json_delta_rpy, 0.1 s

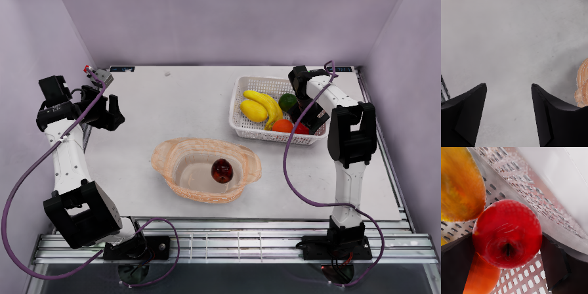R 416 -261 58, 12 -36 -92, -80 -59 13, 75. L 340 369 240, 74 -34 -59, -41 -91 0, 59. Camera -204 30 933, 52 2 -85, 0 -100 -2

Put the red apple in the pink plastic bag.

{"right": {"position": {"x": -2.3, "y": -0.4, "z": 10.4}, "rotation": {"roll": -0.1, "pitch": 0.2, "yaw": 0.1}, "grip": 0.61}}
